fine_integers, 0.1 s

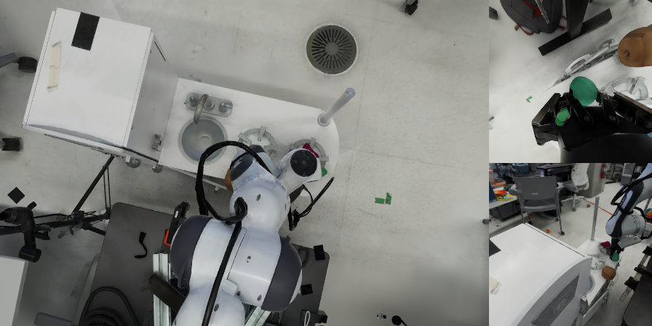R 514 -104 37, -10 6 -99, 38 93 2, 49. Camera 434 -4 1351, 8 2 -100, 28 -96 0
51388,-10390,3680,-5797,-29739,-602,4927

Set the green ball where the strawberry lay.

50695,-10481,3717,-5273,-29789,-683,923
